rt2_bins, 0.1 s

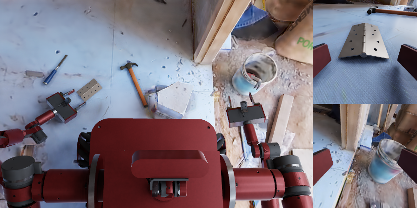R 389 -416 261, 93 1 -37, 11 -96 25, 92. L 450 406 22, 63 -68 -37, -73 -68 0, 92. Camera 21 61 1479, 26 -6 -96, -1 -100 6

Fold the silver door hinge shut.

0 128 128 128 128 128 128 1 131 124 128 128 128 128 0
